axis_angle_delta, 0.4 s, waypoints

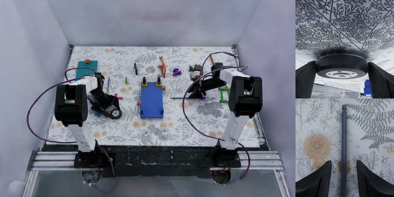R 349 -195 55, 2 85 -53, 100 -2 -1, 31. L 256 233 15, -14 -22 -97, 85 -52 -1, 63. Camera -194 36 937, 50 1 -86, 0 -100 -1

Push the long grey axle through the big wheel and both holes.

right position: 0.0 2.1 -2.6; rotation: -0.48 0.18 0.86 0.2; gripper: 3.2
left position: 0.0 0.0 0.0; gripper: 2.3
